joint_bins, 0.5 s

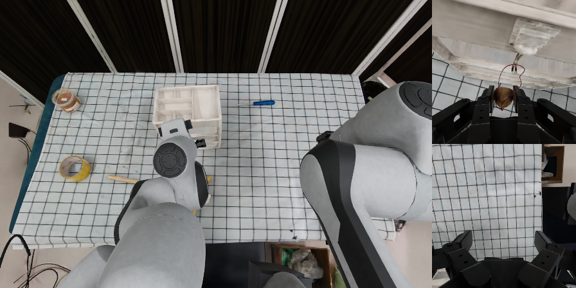R joints 0 -40 0 -153 1 112 45, 333 -247 317, -1 1 -100, -100 0 1, 85. L joints 59 -20 -95 -158 -60 178 -46, 435 112 141, 44 4 -90, 33 -94 12, 26. Camera 156 -3 885, 37 2 -93, 9 -100 1

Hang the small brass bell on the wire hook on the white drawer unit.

128 128 128 128 128 128 128 255 131 129 124 128 127 131 129 166
